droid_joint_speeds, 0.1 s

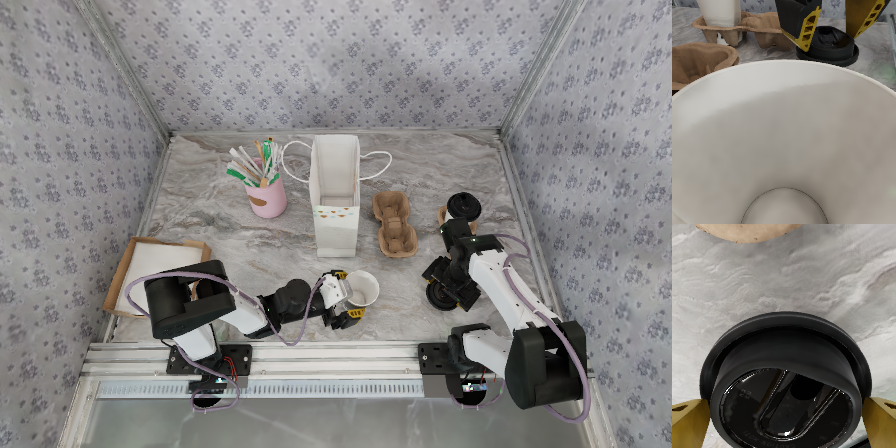R joints 8 64 38 -63 -1 52, 152 -281 58, 1 0 -100, -69 -73 -1, 77. L joints -69 96 16 62 4 2, 138 -50 73, 30 -90 -31, -95 -32 -1, 76. Camera -166 -11 952, 50 1 -87, 0 -100 -1

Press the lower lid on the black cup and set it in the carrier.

[0.31, 0.01, 0.46, -0.41, 0.02, 0.30, 0.22, -0.35, 0.27, 0.39, -0.14, -0.52, -0.10, 0.20]
